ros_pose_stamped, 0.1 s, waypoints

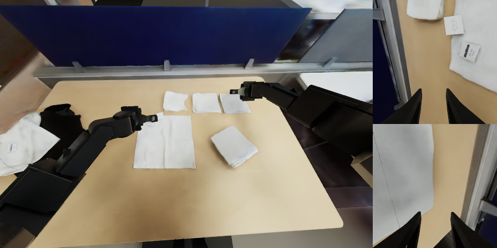R 749 -326 76, 68 -2 -73, 73 3 68, 39. L 548 238 128, 74 3 -67, -67 -3 -74, 32. Base. Camera 225 23 593, 50 -2 -87, -1 -100 2
right_pose: {position: {x: 0.7488, y: -0.3257, z: 0.0763}, orientation: {x: 0.649, y: 0.666, z: 0.251, w: 0.270}}
right_gripper: {position: 0.0389}
left_pose: {position: {x: 0.5482, y: 0.2378, z: 0.1284}, orientation: {x: -0.660, y: 0.632, z: -0.283, w: 0.291}}
left_gripper: {position: 0.0315}
base: {forward: 0.0000, left: 0.0000, turn_left: 0.000}

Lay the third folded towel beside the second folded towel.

right_pose: {position: {x: 0.6988, y: -0.3252, z: 0.1163}, orientation: {x: 0.643, y: 0.667, z: 0.272, w: 0.259}}
right_gripper: {position: 0.0398}
left_pose: {position: {x: 0.5488, y: 0.2377, z: 0.1283}, orientation: {x: -0.659, y: 0.632, z: -0.284, w: 0.292}}
left_gripper: {position: 0.0318}
